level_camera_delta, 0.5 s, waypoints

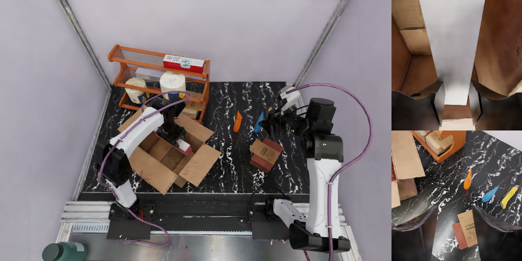R 246 623 419, -50 42 75, 83 -1 56, 49. L -91 818 427, 4 100 5, 60 -6 80, 33. Camera 975, -2 86 51, 100 2 0

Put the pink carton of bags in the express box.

R500500500500500500501 L498568496492511510467
